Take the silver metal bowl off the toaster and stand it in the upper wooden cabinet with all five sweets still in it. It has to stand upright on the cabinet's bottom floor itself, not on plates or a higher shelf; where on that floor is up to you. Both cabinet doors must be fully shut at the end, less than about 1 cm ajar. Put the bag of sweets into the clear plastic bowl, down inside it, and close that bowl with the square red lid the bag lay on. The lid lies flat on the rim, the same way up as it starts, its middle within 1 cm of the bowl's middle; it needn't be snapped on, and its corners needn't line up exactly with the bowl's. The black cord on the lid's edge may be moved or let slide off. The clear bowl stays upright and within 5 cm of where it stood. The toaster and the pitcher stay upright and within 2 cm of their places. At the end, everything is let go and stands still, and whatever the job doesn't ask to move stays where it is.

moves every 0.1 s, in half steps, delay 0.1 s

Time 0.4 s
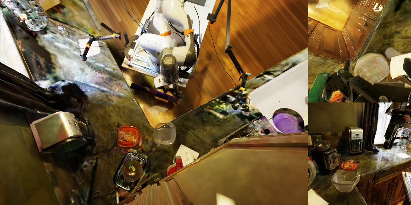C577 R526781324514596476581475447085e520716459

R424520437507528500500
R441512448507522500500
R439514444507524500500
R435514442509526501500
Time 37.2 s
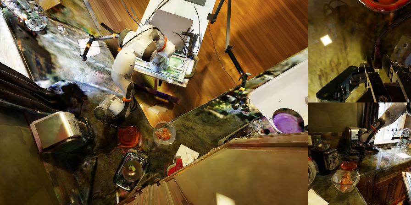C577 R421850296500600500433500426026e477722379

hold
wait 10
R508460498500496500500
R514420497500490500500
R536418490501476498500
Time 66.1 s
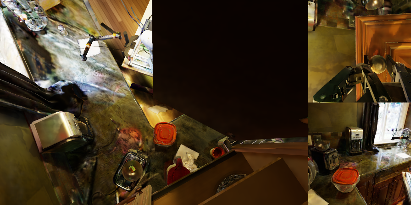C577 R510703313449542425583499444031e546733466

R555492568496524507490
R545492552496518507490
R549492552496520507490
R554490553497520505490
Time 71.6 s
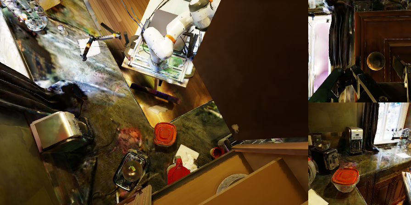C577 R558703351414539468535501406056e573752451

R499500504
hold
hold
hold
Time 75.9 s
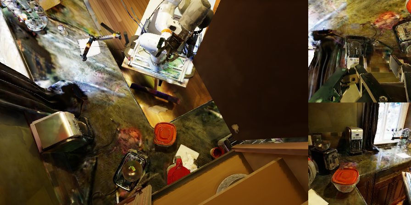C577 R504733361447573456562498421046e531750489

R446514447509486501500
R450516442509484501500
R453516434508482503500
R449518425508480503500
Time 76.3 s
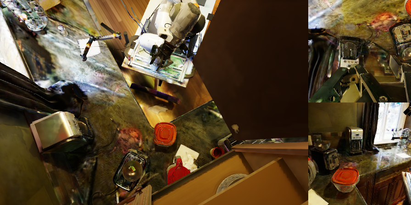C577 R497737353451575455566498425046e528746487

R458514438508484503500
R461516433508482503500
R465514426508480503500
R462516417508478503500
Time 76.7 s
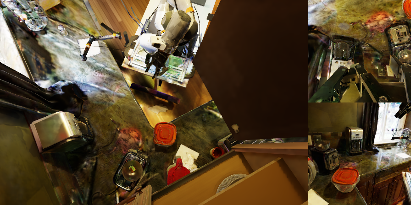C577 R492740344456576452572498431046e525740484

R468514433508482503500
R467514427508482503500
R469514421507480504500
R465516412507478504500
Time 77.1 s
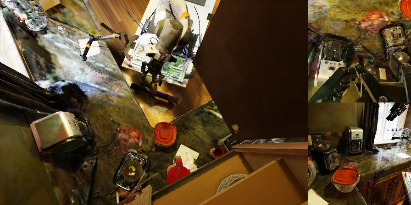C577 R487744332462577449578498438046e521732478

R471512428507482504500
R469514424507482504500
R470512419507480504500
R467512410507478504500
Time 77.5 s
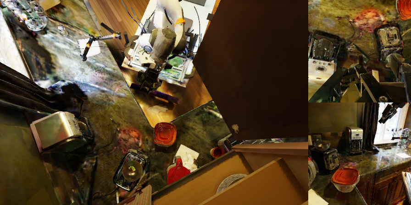C577 R484748323466578448582498443046e518725473

R469506424507482504500
R468506418506482506500
R468504411506480506500
R465506404504478505500
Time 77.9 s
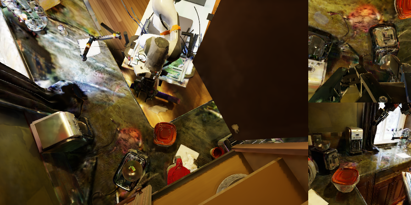C577 R481752312471579446587498450046e514719465

R470502419504482505500
R468504416504484505500
R468504411503482507500
R465506402501482506500
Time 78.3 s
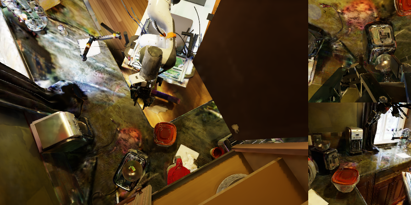C577 R477756300476579444591498458046e509712454

R469504417501484506500
R470506412501484506500
R470506408500484507500
R469508399498484506500
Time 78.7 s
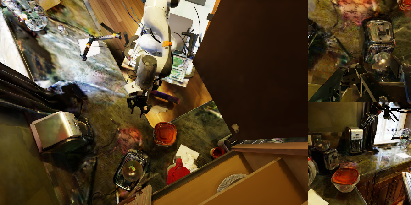C577 R473759291478579443593498463046e506709445

R473504414499486504500
R472506409498486503500
R473506404497486505500
R469508395494486506500
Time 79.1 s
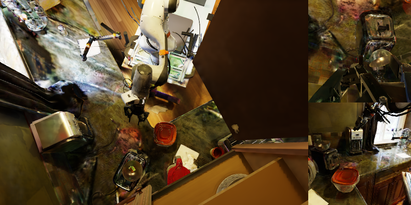C577 R470762280481578440595498468046e503706434

R474504413497488505500
R473506407494490506500
R471506403491490506500
R469506395490490508500
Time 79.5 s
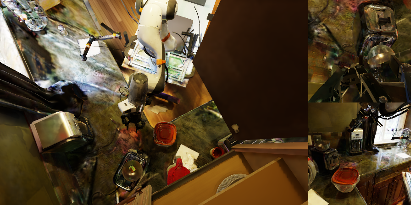C577 R466765268483575436596498472046e501705422

R473506412493492507500
R473506407493492507500
R473506400490492508500
R471504396488492507500
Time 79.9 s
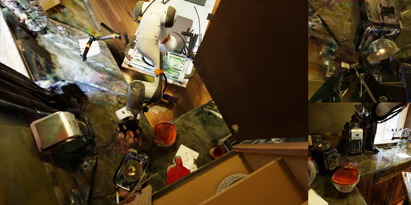C577 R463768258483573433596498473046e500706412

R475504408490492508500
R475504416490492508500
R478500422492494509500
R479496431493494507500
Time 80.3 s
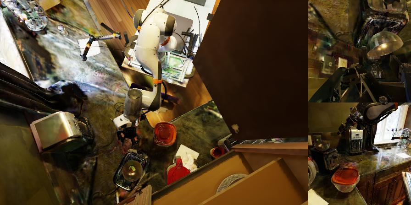C577 R461771248484569429597498475046e499707402

R482494437493494507500
R485492444494494506500
R487490451496494507500
R490490457496494507500
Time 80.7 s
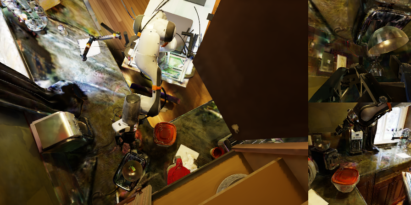C577 R458773241484567427597498476046e499709395

R492488458496494507500
R492488461496494507500
R492490461497496505500
R493488467497496505500
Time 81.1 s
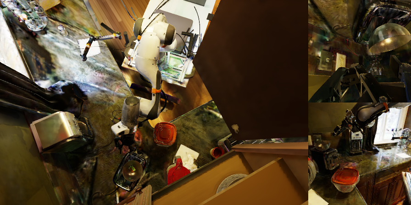C577 R457773238484566426597498477046e499710392

R495488472497496505500
R496486478497496505500
R496486481499496504500
R497486483499496504500
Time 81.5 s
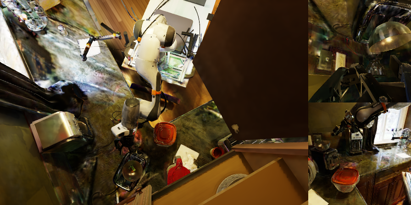C577 R457774236483565426597499477046e499711390

R497484483499496504500
R497488486
R497494491
R496500495
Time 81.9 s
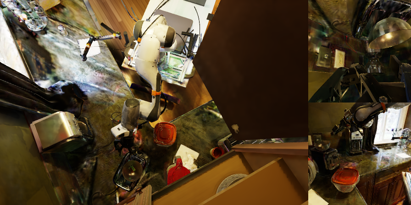C577 R457772234483564425598500478046e499711389

hold
hold
hold
R502500504
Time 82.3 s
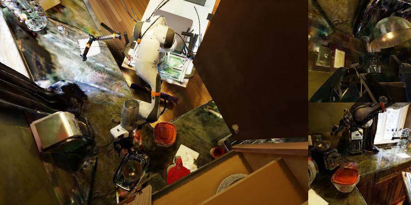C577 R456772234483564425598501478046e499712388

R502500504
R502500504
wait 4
R497512476493502503500
R492528451488504507500
R489532442486504507500
R485544422482506509500
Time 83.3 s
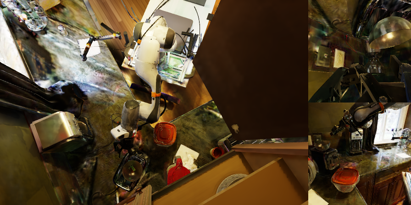C577 R456773232482563424598501478046e499713386

R485546415482508509500
R484540417480508508500
R487538426483506508500
R490532440487504505500
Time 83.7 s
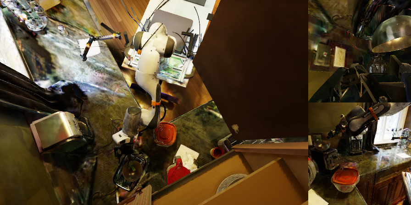C577 R454782223478557421597503476046e498719376

R492528451489504505500
R493514464491502503500
R493510471493502503500
R495508475493502503500
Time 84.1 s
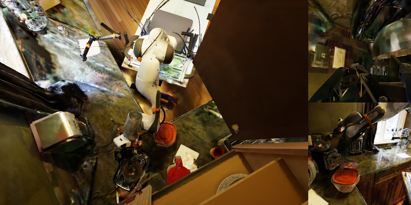C577 R454786219477556420597504475046e498722371

R496510478493502503500
R496512478492502502500
R496514478492502502500
R496514478493502500500
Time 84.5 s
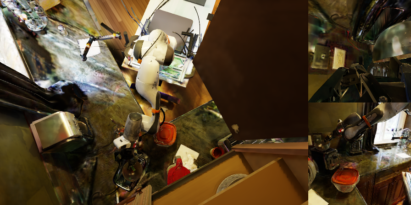C577 R453788217477556420597505475046e498724369

R497510479494502501500
R498504482494502501500
R498498484493502503500
R498496484493502503500
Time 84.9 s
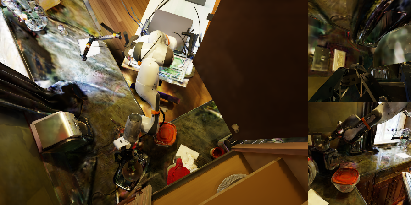C577 R453790216477556420597505475046e498725367

R499496487493502503500
R498498489
R500500493
R501500496
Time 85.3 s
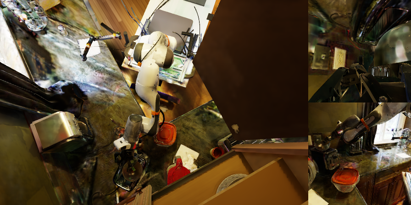C577 R453790215476554419596504474046e498726366

hold
hold
hold
hold
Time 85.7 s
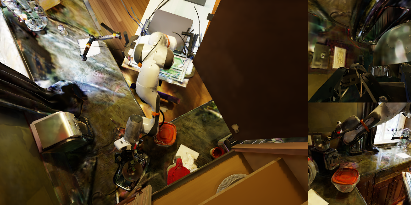C577 R453790214475553419596505474046e498727366

hold
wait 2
R501500503501498498460
R501500503501498498460
R501500503501500498460
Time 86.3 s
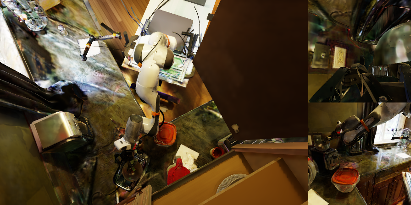C577 R453790214475553419596505474034e498727366

R501500503501500498466
R502498501501500498475
R502498501501500498484
R502500504501500498491
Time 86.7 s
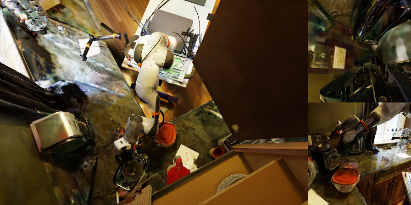C577 R453790214475553419596505474009e498727366

R502502504501500498491
R502502504501500498491
R502502504
R502502504
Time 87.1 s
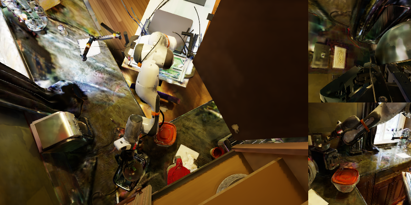C577 R453790214475553419596504474009e498727366

R502502504
R502502504
R501474506
R503446507
R512416515498498499491
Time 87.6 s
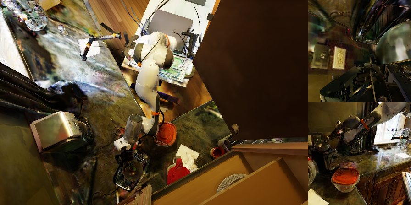C577 R453789214476553419596504474009e498726367

R519394518497498498491
R536384529496496495491
R551382539494496491491
R561386549493494488491
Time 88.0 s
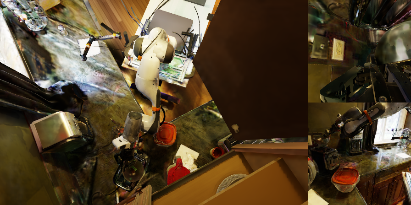C577 R455774216478553418597502475009e498721373

R567390555495494487491
R569392556496494485491
R566394556496494485491
R565394554495494487491
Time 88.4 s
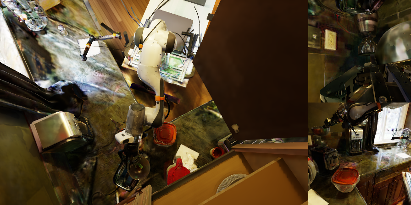C577 R465757222484551416598495479009e500714384

R566396549495494487491
R569396541495492487491
R572398536493490488492
R575398531492490490491
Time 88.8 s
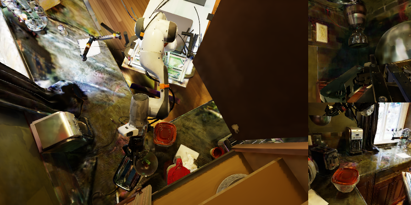C577 R475740228490550414598490483009e501709395

R577396525492488490491
R579396519493488493491
R579394512493486493492
R582390504492486494491
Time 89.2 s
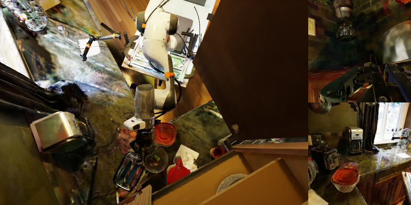C577 R487725233497548412599487490009e502707402

R582390500492486494491
R585392488491486496492
R588396477491486496492
R582416457493490496492
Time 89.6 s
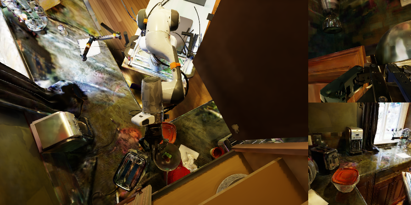C577 R500710236505545411599486498009e504706405

R577434439493492496492
R565450425495494497492
R556470405495496497492
R553482393
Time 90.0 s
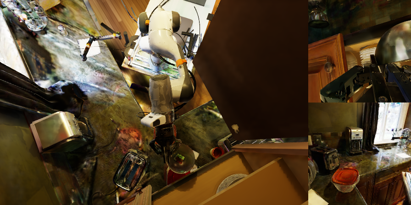C577 R513701233510543411599485504009e505707401

R549488391
R550492387
R549492388
R545492393496502499492
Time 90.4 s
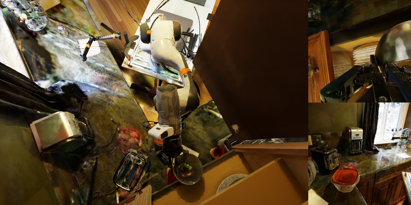C577 R520701222511544411599484505009e506711390

R535490413494504498492
R531488422494504498492
R527488431493504500492
R525488437494504501492
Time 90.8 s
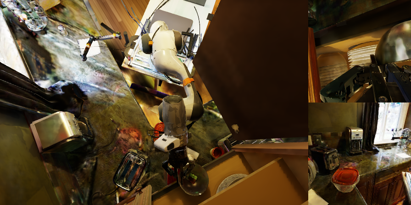C577 R525702213511544411599484504009e508716379

R524490444494506501492
R520490449494506501492
R520492453494504501492
R520492456494504501492
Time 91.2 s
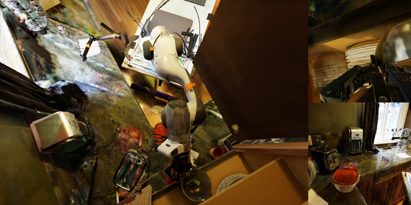C577 R527702208509544411599484502009e509721373

R518492459494504501492
R520492460494504501492
R517494463494504501492
R516494470494502501492
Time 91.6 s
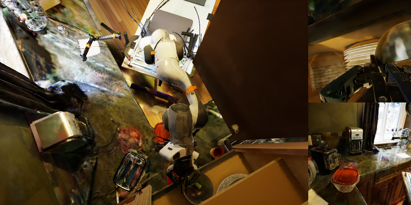C577 R529702205509544411599484501009e511724368

R512494475494502501492
R512494479494502501492
R510494482
R511494483
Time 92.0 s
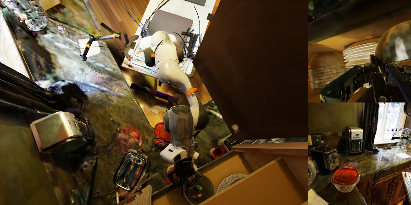C577 R529701203508544410599483501009e511726366

R510494485
R507492490
R502490494
R497490498
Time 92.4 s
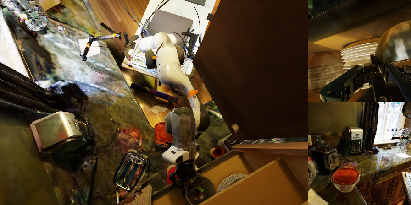C577 R531702201508542410599484501009e512728364

R494492501
R496498502
hold
R499504502
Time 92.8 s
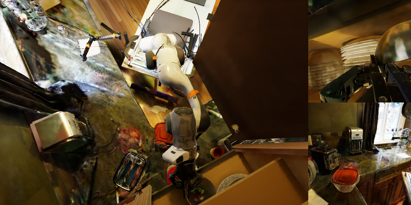C577 R531700201507541409599484501009e512729363

R499504502
R499504502
R499504502
R499504502
R499504502
R499504502
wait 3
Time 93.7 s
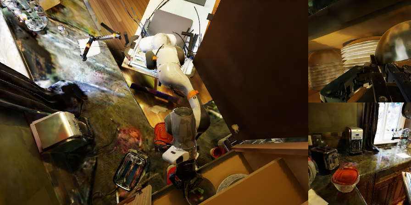C577 R531701201507542409599484501009e512729364

hold
R501498503
R501498503
R502498504
R502506504
R502512504
R501516503
R502516501
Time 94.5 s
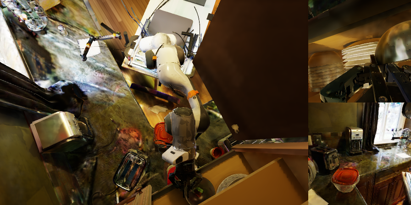C577 R530702201507542410599484500009e512728364

R502518501
R502518501
R502512501
R501504503
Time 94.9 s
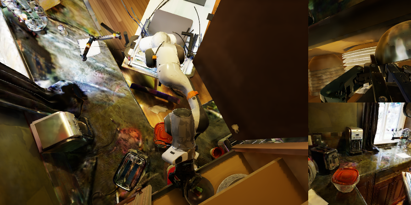C577 R530705201507542410599484501009e512727365

R501502503
hold
hold
hold
